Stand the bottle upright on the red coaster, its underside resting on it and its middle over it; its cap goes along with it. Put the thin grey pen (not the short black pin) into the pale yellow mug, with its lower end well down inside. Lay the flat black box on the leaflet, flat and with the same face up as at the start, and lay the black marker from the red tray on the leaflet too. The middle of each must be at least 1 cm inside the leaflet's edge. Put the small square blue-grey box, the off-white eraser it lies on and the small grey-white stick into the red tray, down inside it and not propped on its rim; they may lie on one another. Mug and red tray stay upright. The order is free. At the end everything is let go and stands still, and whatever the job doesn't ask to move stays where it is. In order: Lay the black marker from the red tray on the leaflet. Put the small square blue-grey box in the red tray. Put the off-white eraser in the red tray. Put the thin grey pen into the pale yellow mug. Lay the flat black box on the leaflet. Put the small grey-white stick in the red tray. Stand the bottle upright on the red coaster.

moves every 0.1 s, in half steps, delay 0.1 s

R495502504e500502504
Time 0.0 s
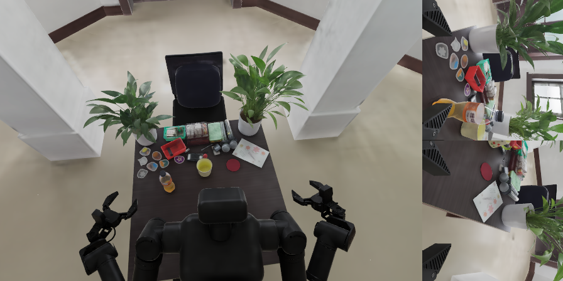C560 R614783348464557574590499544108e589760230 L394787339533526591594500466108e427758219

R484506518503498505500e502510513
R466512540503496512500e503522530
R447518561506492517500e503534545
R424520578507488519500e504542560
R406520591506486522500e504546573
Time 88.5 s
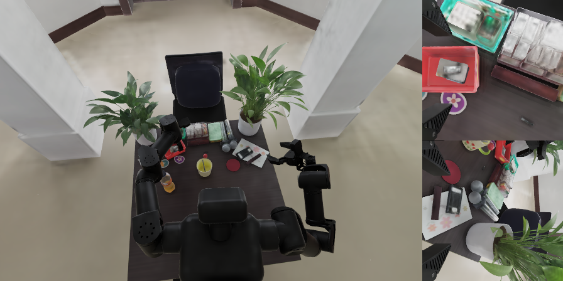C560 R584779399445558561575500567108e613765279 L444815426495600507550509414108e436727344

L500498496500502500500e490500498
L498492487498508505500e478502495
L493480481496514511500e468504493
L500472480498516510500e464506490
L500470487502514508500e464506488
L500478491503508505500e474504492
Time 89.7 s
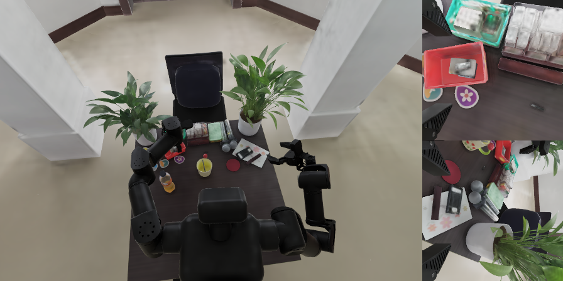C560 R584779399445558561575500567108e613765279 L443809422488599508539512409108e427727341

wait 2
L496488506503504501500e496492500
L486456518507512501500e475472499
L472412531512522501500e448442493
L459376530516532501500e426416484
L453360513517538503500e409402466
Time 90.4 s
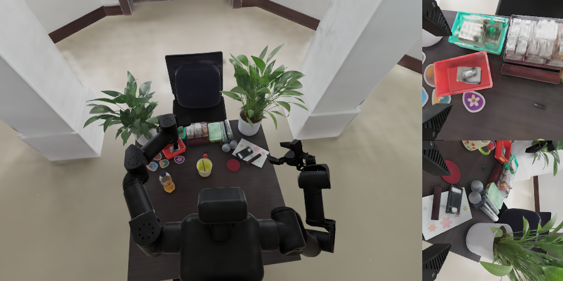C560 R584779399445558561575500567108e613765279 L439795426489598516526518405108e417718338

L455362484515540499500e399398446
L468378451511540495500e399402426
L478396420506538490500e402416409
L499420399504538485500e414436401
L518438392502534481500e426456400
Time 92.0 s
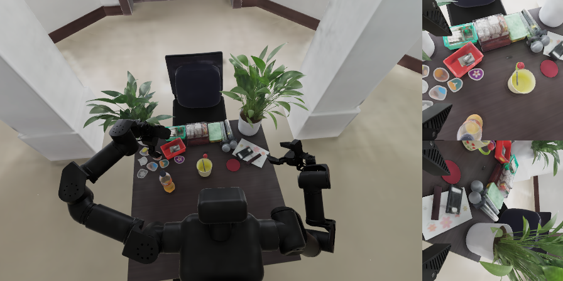C560 R584779399445558561575500567108e613765279 L437762392523595521482526405108e383695304

L451580439475494479500e479528466
L448590423473492471500e475536457
L452592412472490464500e476540449
L456586408475486461500e477544447
L465576412480484458500e481544447
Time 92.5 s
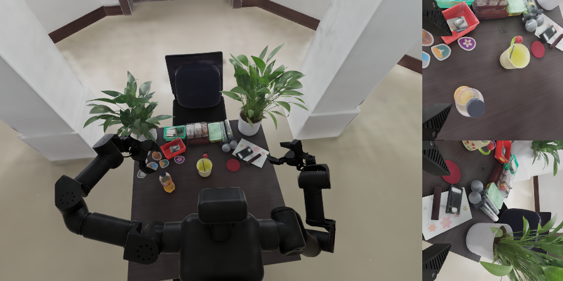C560 R584779399445558561575500567108e613765279 L428783372549587503492508401108e378703294

L471564421486484460500e485542450
L475550432489484468500e490538456
L482536449493486475500e493530466
L489522472496492486500e497518479
L493510490498496496500e499506494
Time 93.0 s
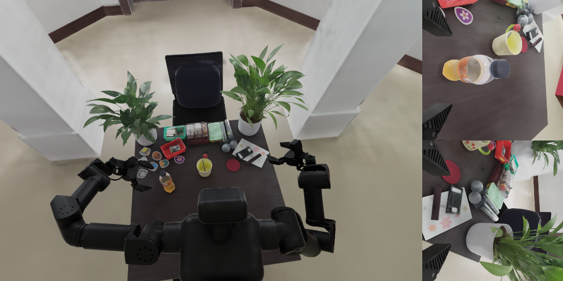C560 R584779399445558561575500567108e613765279 L424794357570571503504500400108e375711284

hold
hold
hold
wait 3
L520506504e502496510
L565518511e504488527
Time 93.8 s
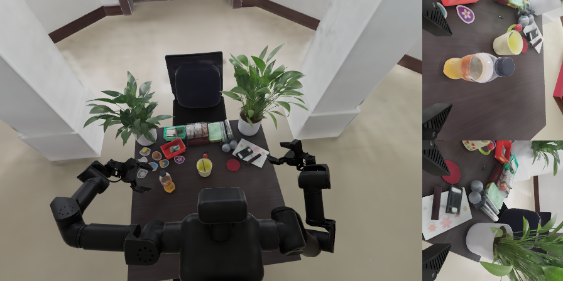C560 R584779399445558561575500567108e613765279 L425794358570571504506500400108e375711285

L605530506e509486542
L597528494e508492536
L549516490e504500518
L513504494
hold
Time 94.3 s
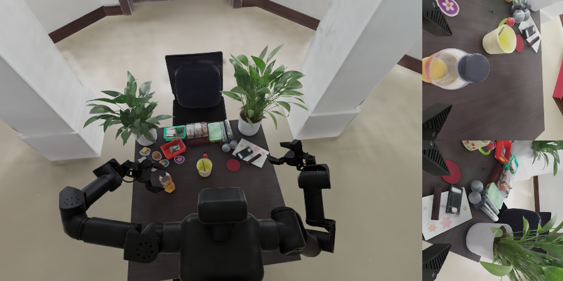C560 R584779399445558561575500567108e613765279 L441799359570571503505500400108e377710290

hold
hold
L498500501500500500460
L500500500500500500460
L500500500500500500460
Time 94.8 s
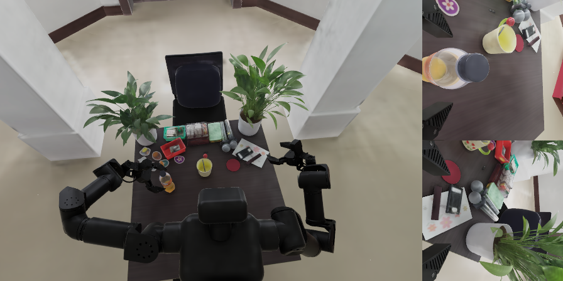C560 R584779399445558561575500567108e613765279 L441799359570571503505500400093e377710290

L498502501500500500460
L500502500500500500473
L498502501500500500484
L500500500500500500488
L500500500500500500488
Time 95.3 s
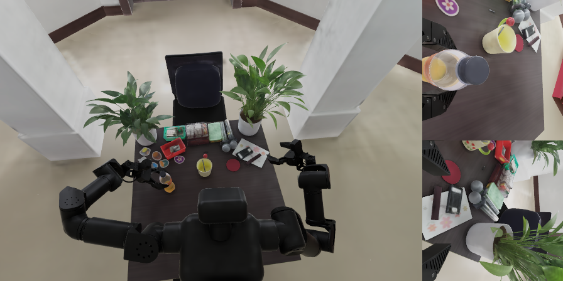C560 R584779399445558561575500567108e613765279 L441799359570571503505500400061e376710289

L500500500500500500488
L500476500
L500452500
L504458505
L506478508
L503494501
L503496501
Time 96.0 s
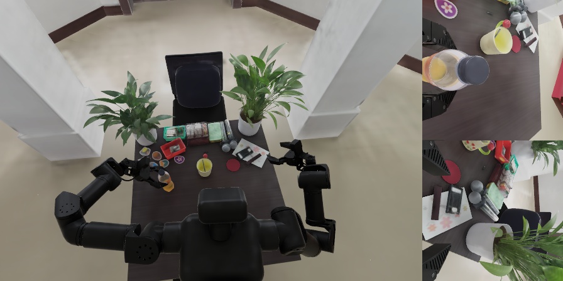C560 R584779399445558561575500567108e613765279 L440793359570571503505499400061e376711286

L504496500
L504496500
L503496501
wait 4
L509490514502500499490e502494510
L532462549509500500490e507476534
L571428590517502499490e518458567
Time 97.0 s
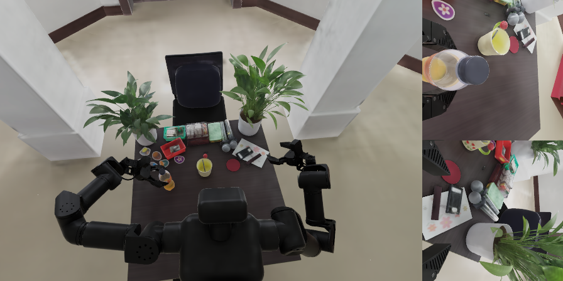C560 R584779399445558561575500567108e613765279 L443790363571571505506502400061e378708291

L620398609524508495490e533448593
L666384603524512491490e546446607
L696384578520514486490e558454608
L701396546516516483490e563466596
L671420516510514484490e556478577
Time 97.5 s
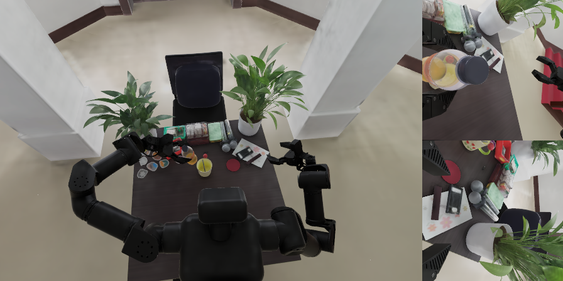C560 R584779399445558561575500567108e613765279 L484761386578561512499522402061e386697311

L611452501504508489490e537488546
L544484499e515496517
L507500501
hold
hold
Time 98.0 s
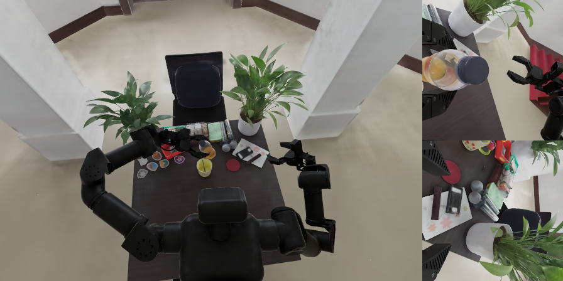C560 R584779399445558561575500567108e613765279 L498756387581558511496523403061e395696322

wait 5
L509510509499498503490e509502509
L532536536494492507490e531510536
L568568561490484511490e560528567
L601594569486478513490e587550585
L629610554483476510490e606572585
L644614529478476506490e616588573
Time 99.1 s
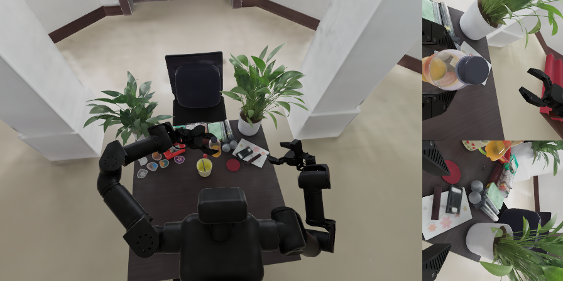C560 R584779399445558561575500567108e613765279 L516774401573567517510515402061e409704334

L641606500475480503490e613594553
L617584485477484502490e595582533
L576550484485490501490e560554516
L532518494493496499490e524522504
L505502502
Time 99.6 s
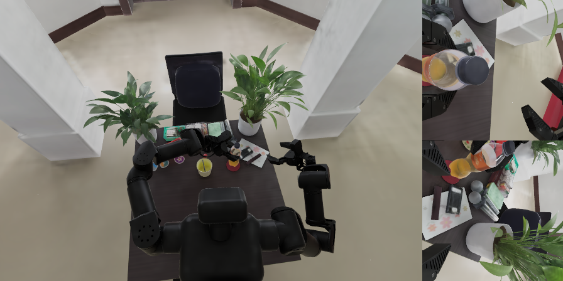C560 R584779399445558561575500567108e613765279 L540792398569571515521500402061e429719344

hold
hold
hold
L500510500e499508498
L497532499e500526496
L497542499e502532495
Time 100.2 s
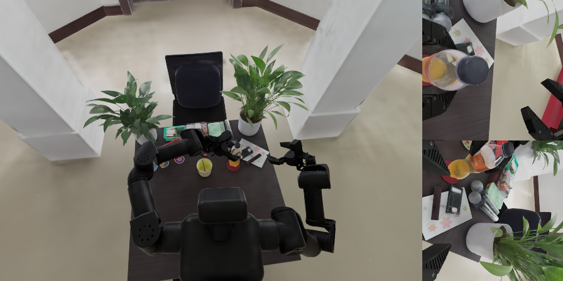C560 R584779399445558561575500567108e613765279 L540793399569571515522499402061e429721343

L498526496e500520496
L502504499
hold
hold
hold
L500500500503500501540
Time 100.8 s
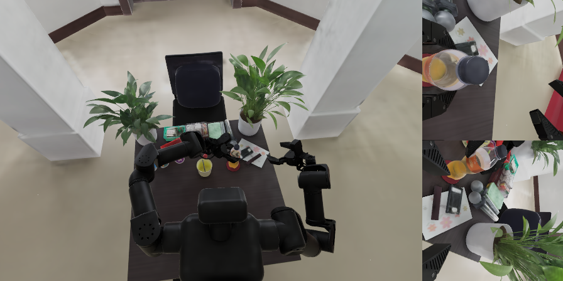C560 R584779399445558561575500567108e613765279 L540798399569571515522499402061e430724343

L502500499501500502540
L501502497500500500540
L500500500500500500526
L498500501500500500512
L498502501500500500505
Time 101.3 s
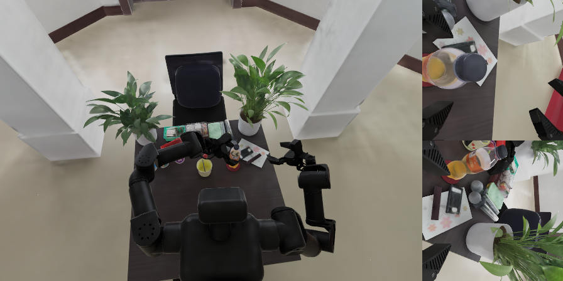C560 R584779399445558561575500567108e613765279 L540797398569571515522500402107e428724343

hold
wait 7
L474492497e478486495
L418470486498502501500e430458482
L378450471496504502500e396438467
L400452470e413446466
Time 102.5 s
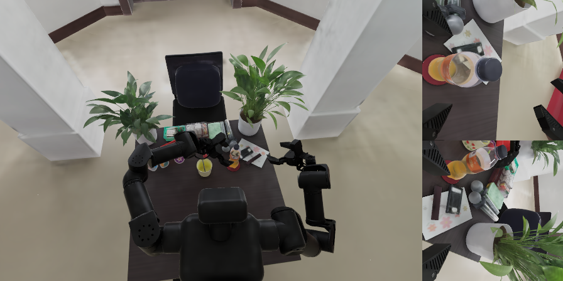C560 R584779399445558561575500567108e613765279 L525793396569571513521498402108e421720341

L460474477e461474483
L498492486
L506498493
L503498496
L503498496
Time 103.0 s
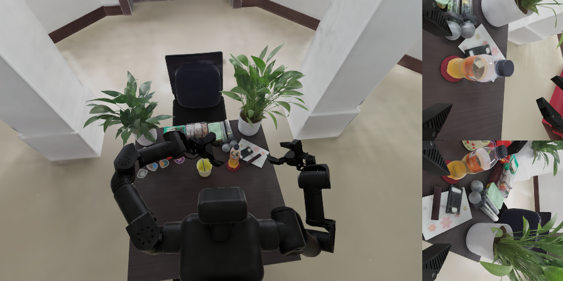C560 R584779399445558561575500567108e613765279 L520790394569571513520498402108e412715337

L504498498
L504498498
hold
hold
hold
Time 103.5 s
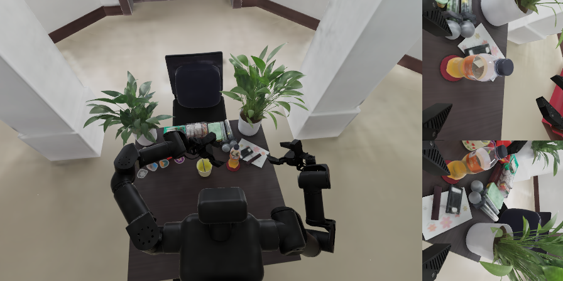C560 R584779399445558561575500567108e613765279 L520790393569571513520498402108e412715337

hold
hold
hold
hold
hold
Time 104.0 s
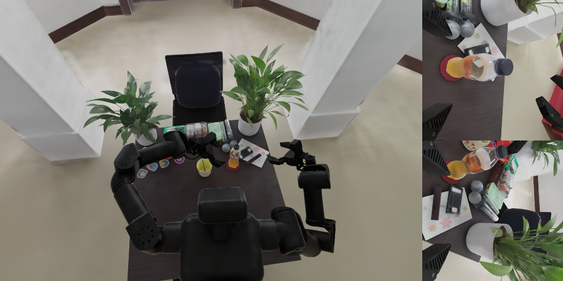C560 R584779399445558561575500567108e613765279 L520790393569571513520498402108e412715337

done
